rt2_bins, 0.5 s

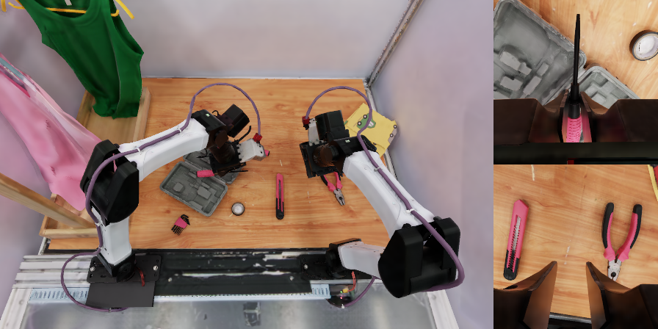R 264 -251 113, 42 7 -90, 26 -96 4, 36. L 277 27 82, 2 -24 -97, -99 -17 2, 14. Camera -101 -30 844, 47 -2 -88, -1 -100 2

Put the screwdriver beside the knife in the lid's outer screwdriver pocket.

0 155 166 120 123 138 171 151 127 153 125 126 128 79 255
